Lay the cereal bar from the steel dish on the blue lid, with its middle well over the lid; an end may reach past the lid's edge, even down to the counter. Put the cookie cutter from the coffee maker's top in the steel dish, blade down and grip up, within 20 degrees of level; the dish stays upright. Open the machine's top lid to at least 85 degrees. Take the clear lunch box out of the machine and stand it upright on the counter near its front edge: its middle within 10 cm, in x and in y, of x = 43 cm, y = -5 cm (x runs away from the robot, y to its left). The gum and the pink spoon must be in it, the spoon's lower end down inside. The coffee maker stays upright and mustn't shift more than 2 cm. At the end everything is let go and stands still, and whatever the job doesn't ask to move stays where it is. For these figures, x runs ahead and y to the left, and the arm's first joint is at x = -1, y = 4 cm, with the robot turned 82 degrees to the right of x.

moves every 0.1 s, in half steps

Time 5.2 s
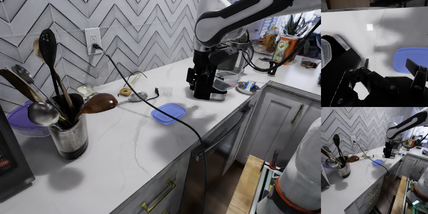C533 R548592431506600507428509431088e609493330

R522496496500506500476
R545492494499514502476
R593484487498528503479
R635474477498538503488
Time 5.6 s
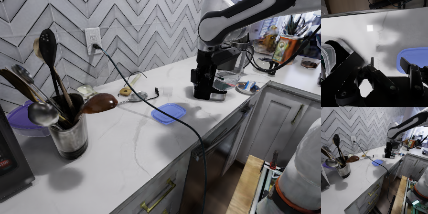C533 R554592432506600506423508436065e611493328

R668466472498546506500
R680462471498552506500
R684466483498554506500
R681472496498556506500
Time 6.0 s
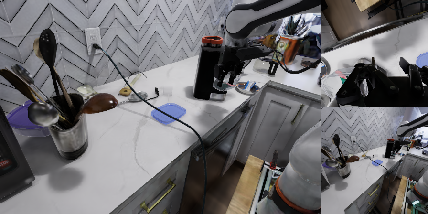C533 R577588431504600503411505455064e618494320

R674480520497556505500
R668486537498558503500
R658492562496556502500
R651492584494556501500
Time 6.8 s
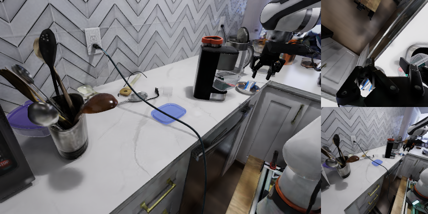C533 R626586452496600501401496513064e615494334

R587544669491558503500
R572556677490560501500
R547568675490556501500
R528574670490552501500
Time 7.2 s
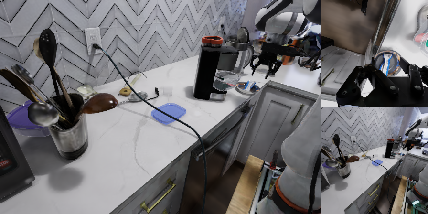C533 R635594475493600502409493541064e607500360

R514562637490540501500
R507548608490532501500
R505524568492520502500
R502504540496512502500
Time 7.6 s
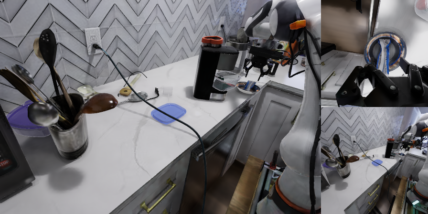C533 R637602490495600499416496554064e602510378

R501492520498506503500
R497488508497506505500
R495488504497504505500
R496492502497504505500
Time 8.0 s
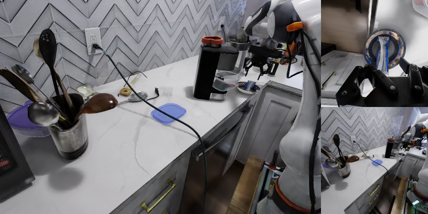C533 R637602491494600499417496555064e602512380

R496496502
hold
R498504503
R499504502
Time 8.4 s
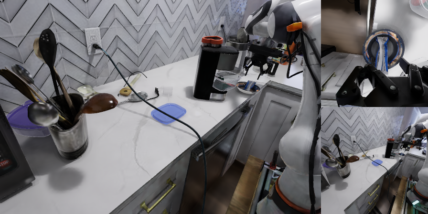C533 R637601492493600498417495556064e603512380

hold
hold
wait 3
R504512501500504500500
R507526504500508500500
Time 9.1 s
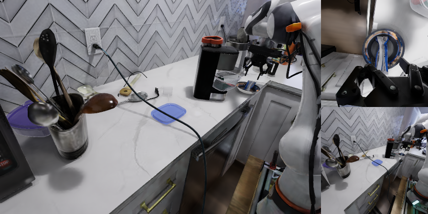C533 R637602492493600498418495557064e603513381

R508548506500508500500
R512568508501510498500
R511570509503506499500
R506566509504504498500
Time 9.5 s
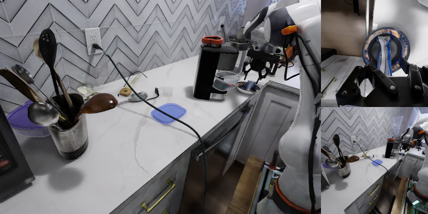C533 R638609492492600497420496560064e603515384

R504556505
R502546504
R502530501
R503518502
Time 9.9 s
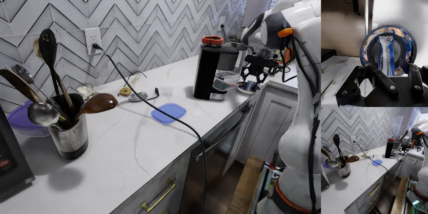C533 R638616493492600496421496561064e603517386

R504508501506500499500
R504506501506500499500
R503504499506500499460
R502504501506498499460
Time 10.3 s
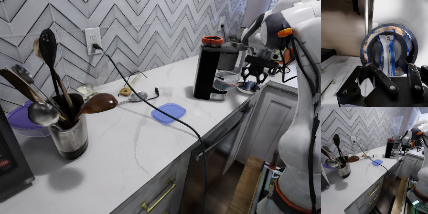C533 R639616493493600497421496561056e603517386

R499504497504498501460
R498502496504498501460
R496498495502498501460
R497498493502498501463
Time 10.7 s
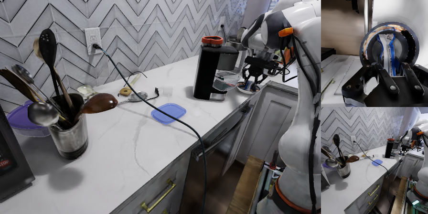C533 R639617493493600499421495561037e603517385

R496498495500498500463
R498498496500498500463
hold
hold
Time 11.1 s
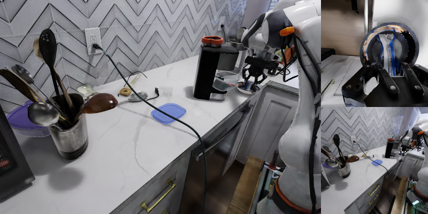C533 R638617493492600499421495561037e603516385

hold
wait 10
R502476501
R502452501
R498402496
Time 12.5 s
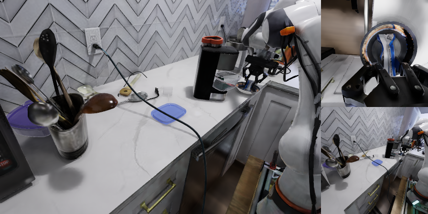C533 R638614493493600500421494561037e603515384

R494360491
R482328476
R473314465494502501490
R461316450492504502490
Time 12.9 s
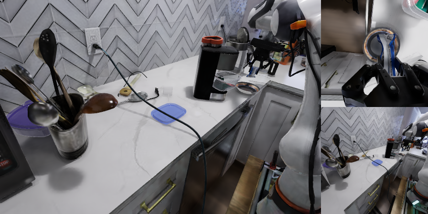C533 R636590491492600501419493558037e604509377

R453324440490506501490
R446334433490506501490
R442340428489506498490
R433350420489506498490
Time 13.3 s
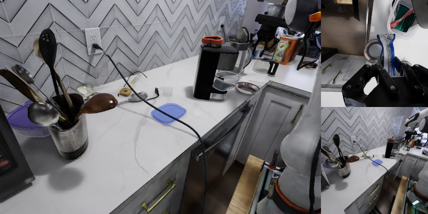C533 R628564482490600498419493558037e605503367

R427356415489508498490
R410374404489508498490
R398388396489508498490
R383414386489506498490
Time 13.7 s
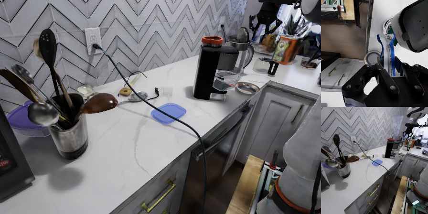C533 R614545469490599495419494559037e606498356

R373436380491506499490
R367466371491506499490
R366486365491506499490
R365504364491506499490
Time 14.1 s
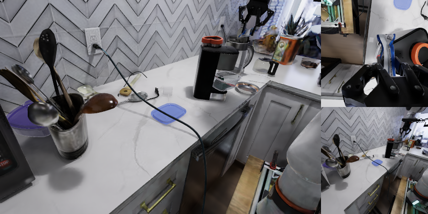C533 R593537453489599493419495559037e608495342

R365514364491506499490
R365532371491508499490
R365546381494508498490
R366568401497508498490
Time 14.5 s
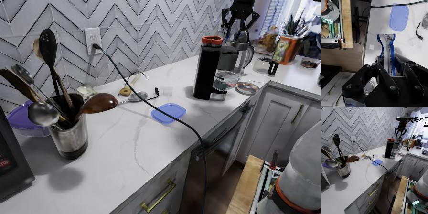C533 R571541435488599488419497558037e612493331

R366584416497508498490
R370606435496510499490
R373620449494510501490
R382634467493510503490
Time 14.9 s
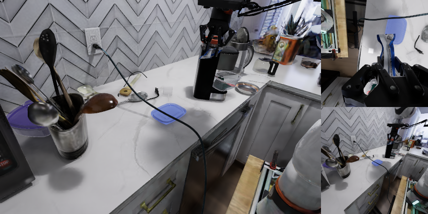C533 R550556425489599487418499558037e612493328

R390642482493510503490
R393648494493510503490
R394652504493510503490
R399648507493510503490
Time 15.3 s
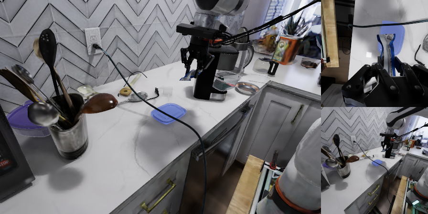C533 R535578423488598485419499558037e607493332

R401642508492510502490
R420612509494510501490
R436584510494508501490
R458546508496508499490
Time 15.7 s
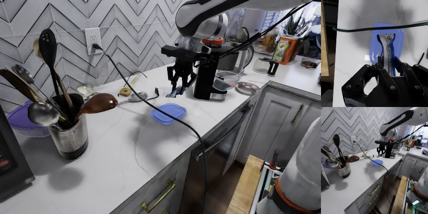C533 R524596423487598483419500558037e599495340

R476518508497508501490
R484500509497510501490
R486492507499510502490
R486492507499508502490
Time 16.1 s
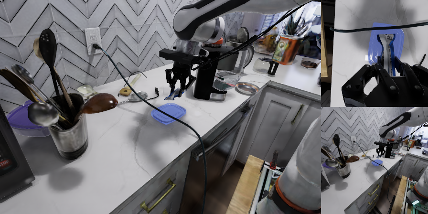C533 R523598423488598483419500559037e597495341

R486492507499508502490
R488494507497506501490
R492498504
R497502505
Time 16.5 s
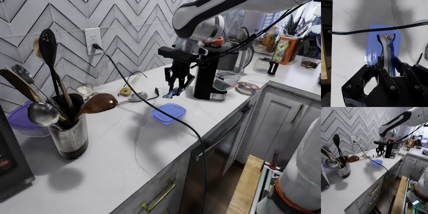C533 R521597424486598483421499561037e597495341

R501504503
R502504501
hold
R502500497
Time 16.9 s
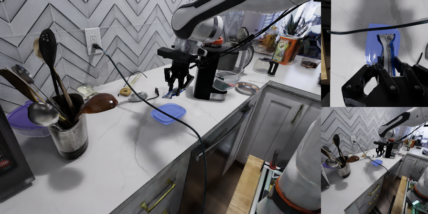C533 R521598424486598482421500562037e596495342

R503498495
R502496497
R502496497
hold
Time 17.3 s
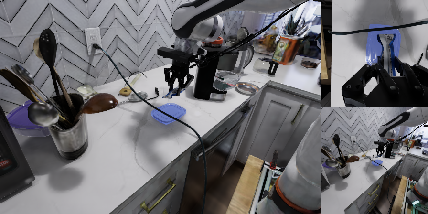C533 R521597424487597482421501561037e596495342

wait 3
R501514498
R503530499
R503560499
R503588499
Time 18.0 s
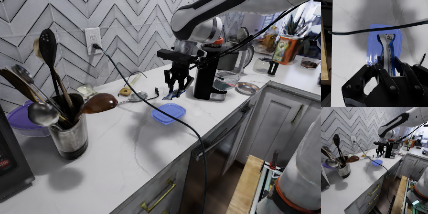C533 R521600423487597481421502562037e595496343

R501598503
R501596503
R499576504505498503490
R499558504507498504490
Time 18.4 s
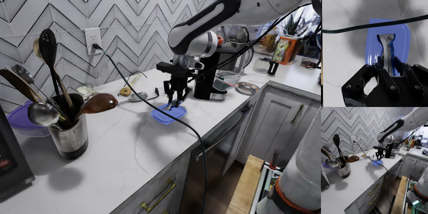C533 R522613423488597480422503562037e592497347

R498536503507498504490
R498520503507496504490
R499512502505496503490
R499508502505496503490
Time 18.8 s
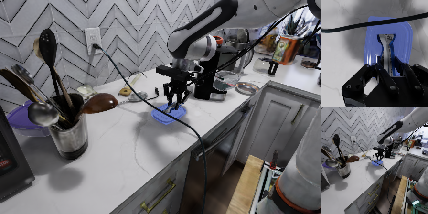C533 R521615423488597480422503563037e591497348

R501508503505496503518
R501508503505496503518
R499508502505498503518
R501506498503498502512
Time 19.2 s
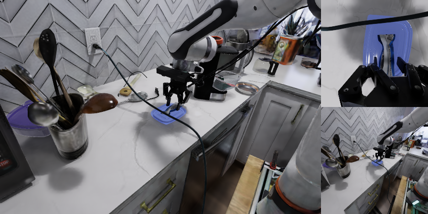C533 R521616424487597482421501562054e591497348

R501504498
hold
R499498497
R499496497
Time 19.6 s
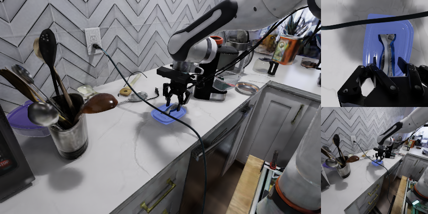C533 R521617424487598482421501561056e591497348

R499496497
R501496498
hold
hold
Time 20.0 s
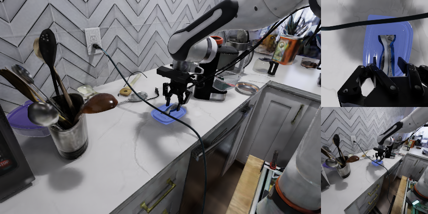C533 R521616424487598482421500561056e591497347

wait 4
R502478501
R500456500
R500408500
R501368498
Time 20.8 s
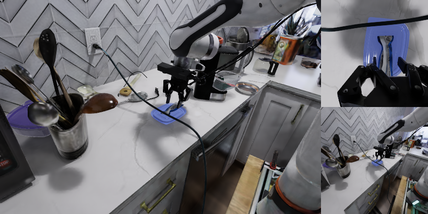C533 R521610424485597483421498561056e594496345

R508334503499498497500
R517318511502498494500
R536320526508492491484
R550328540512486489484
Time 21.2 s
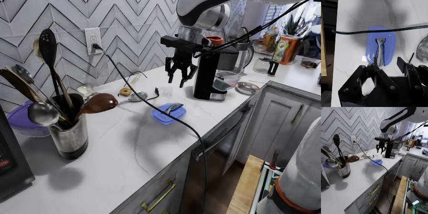C533 R522584425484597485418495558048e600494338

R568344560519478486487
R583358574524470485500
R595372588530462484500
R603380595531456482500
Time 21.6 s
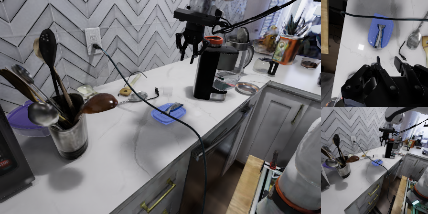C533 R533562434488599497411490544040e605494334

R606384597533454483500
R608384598534454482500
R611390600534454482500
R614396603535452480500
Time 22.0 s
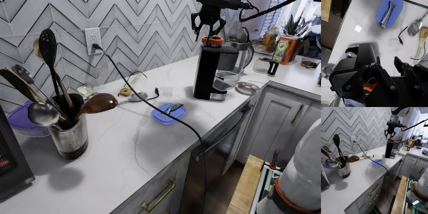C533 R549545448491599513403489520040e608493333

R620414611537452481500
R625430622538450482500
R624456624537452484500
R621474621535456483500
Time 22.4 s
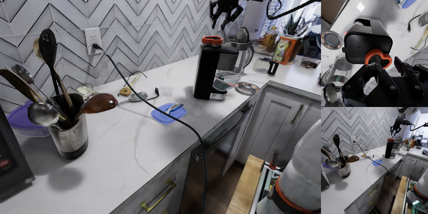C533 R565535462490596528400491496040e611493332

R595488599530464484500
R570498578522472486500
R536504550513482487500
R514504533508490491500
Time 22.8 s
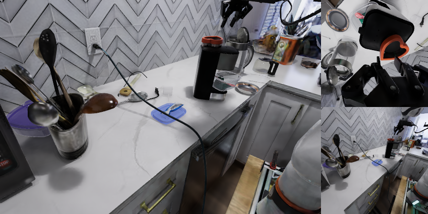C533 R578533474489592538402497480040e613494333

R502504523504494493500
R499504519503498495500
R501504517502498494500
R501504517502498494500
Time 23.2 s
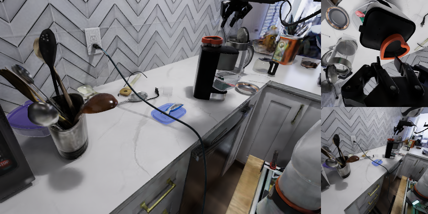C533 R578533474489592539402498479040e613494333

R502502516
R501500513
R503496509
R503492507
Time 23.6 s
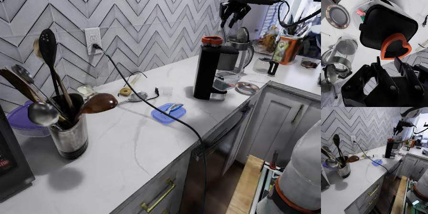C533 R578534476490592539402499478040e612494334

R503492502
R503494499
hold
R502500497
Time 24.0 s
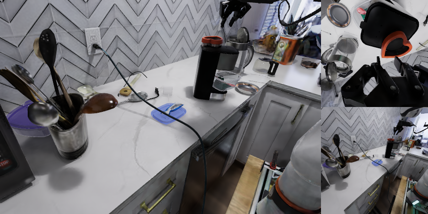C533 R578533477491591540402500478040e611494334

R501502496
R501502496
R501502496
R501502496
R501502496
hold
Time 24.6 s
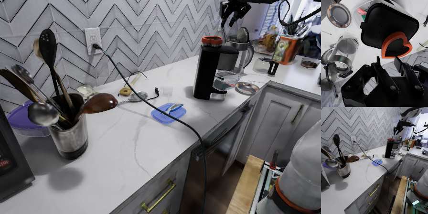C533 R578533476491591539402500478040e611494334

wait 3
R497516505502504501500
R495532511502506501500
R491560521502510501500
R487582530502512501500
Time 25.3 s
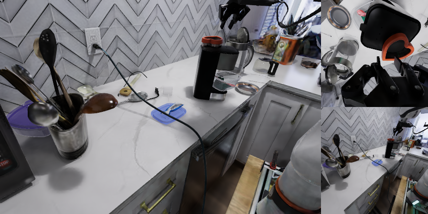C533 R578537477493592538402501480040e610494336

R486584532503510502500
R489576531503506502500
R492558526505504503500
R494546523505504503500
